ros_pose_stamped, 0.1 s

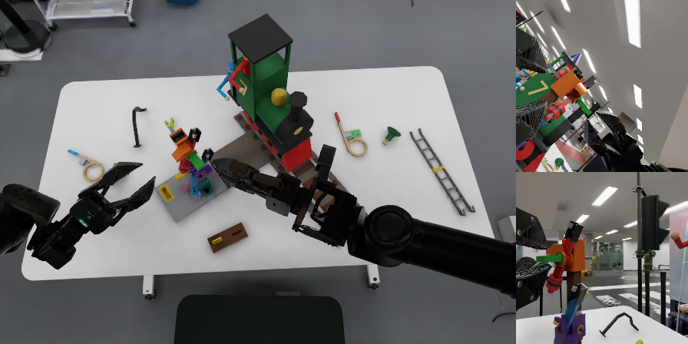R 426 75 251, 42 91 0, 0 1 -100, 21. L 429 229 220, 51 -81 29, -53 -56 -64, 35. Camera 161 -12 856, 39 1 -92, 0 -100 -1
right_pose: {position: {x: 0.4263, y: 0.0754, z: 0.2513}, orientation: {x: -0.689, y: 0.153, z: -0.150, w: 0.693}}
right_gripper: {position: 0.0210}
left_pose: {position: {x: 0.4285, y: 0.2286, z: 0.2197}, orientation: {x: 0.382, y: -0.456, z: 0.796, w: 0.112}}
left_gripper: {position: 0.0352}

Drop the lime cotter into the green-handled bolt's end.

right_pose: {position: {x: 0.4231, y: 0.0760, z: 0.2509}, orientation: {x: -0.689, y: 0.151, z: -0.149, w: 0.693}}
right_gripper: {position: 0.0226}
left_pose: {position: {x: 0.4472, y: 0.2313, z: 0.2097}, orientation: {x: 0.459, y: -0.423, z: 0.774, w: 0.103}}
left_gripper: {position: 0.0356}
